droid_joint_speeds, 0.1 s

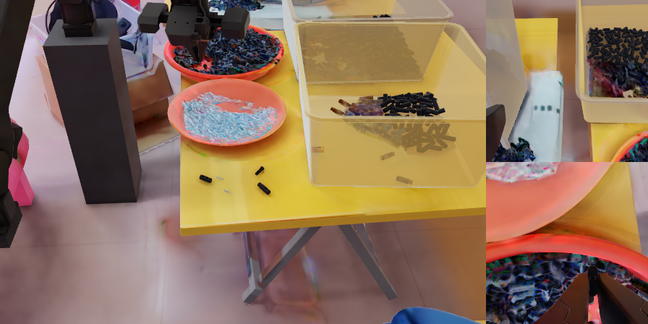R joints 51 123 101 -59 -3 156, 276 48 67, 6 15 -99, -97 25 -2, 4. L joints 0 68 74 -44 -1 0, 349 316 304, 79 2 -62, 2 -100 -1, 86. Camera 308 -787 499, 4 77 -64, 100 -6 0

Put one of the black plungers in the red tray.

[0.27, 0.94, 1.21, -0.32, 0.08, 0.29, 1.00, 0.00, 0.00, 0.00, 0.00, 0.00, 0.00, 0.00]
